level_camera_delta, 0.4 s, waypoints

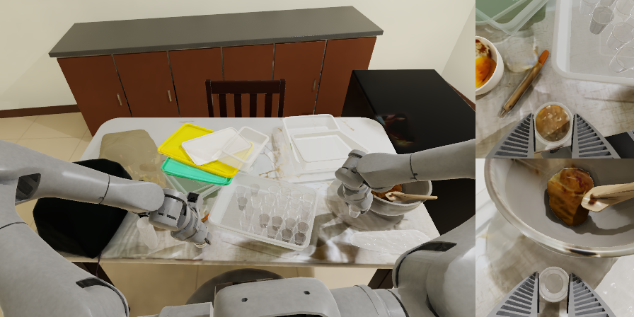R 394 853 653, 31 90 31, 72 -1 -70, 41. L -148 865 541, 9 94 33, 97 0 -25, 56. Camera 914, -2 68 73, 100 3 0

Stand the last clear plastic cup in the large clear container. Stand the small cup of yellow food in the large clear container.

R481446482501500500499 L516438516499494500498
